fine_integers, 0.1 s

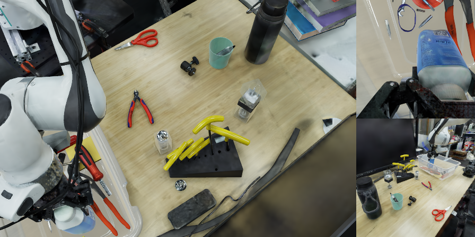R 642 -303 111, 23 -13 -96, 48 88 0, 61. Camera 890 -225 823, -31 33 -89, 73 69 1
64150,-30320,11092,7067,27907,-939,6066

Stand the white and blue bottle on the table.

63992,-29494,17724,6322,28148,-799,2134
